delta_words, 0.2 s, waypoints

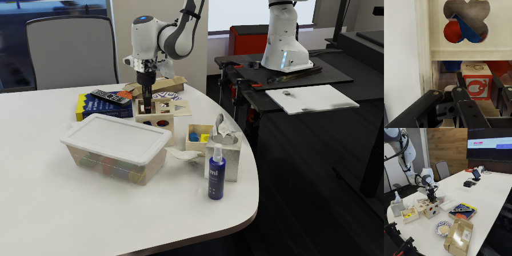R -164 662 1238, 0 100 2, 11 2 -99, 29. Camera 786, 0 52 86, 100 -1 0

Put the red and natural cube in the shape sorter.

R left 7 down 8 near 4 tipnear 1 ccw 1 close 29
